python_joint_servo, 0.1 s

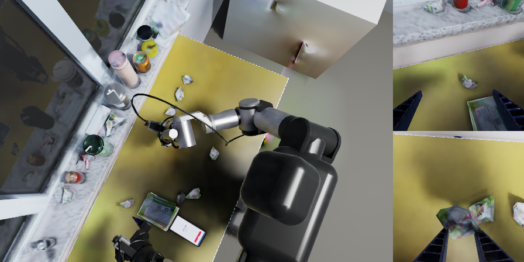R joints -44 -19 31 -82 -20 80 -55, 483 -101 63, 43 5 -90, 11 -99 0, 37. L joints -2 29 22 -125 46 74 101, 435 318 223, 77 -21 -61, -26 -97 1, 103. Camera 253 53 1429, 7 -16 -98, -91 -41 0
right.servo_j([-0.760, -0.324, 0.549, -1.435, -0.356, 1.395, -0.965])
right.gripper.move(0.037)
left.servo_j([-0.043, 0.504, 0.391, -2.184, 0.808, 1.288, 1.766])
left.gripper.move(0.103)

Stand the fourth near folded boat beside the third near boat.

right.servo_j([-0.820, -0.248, 0.574, -1.310, -0.319, 1.351, -0.944])
right.gripper.move(0.035)
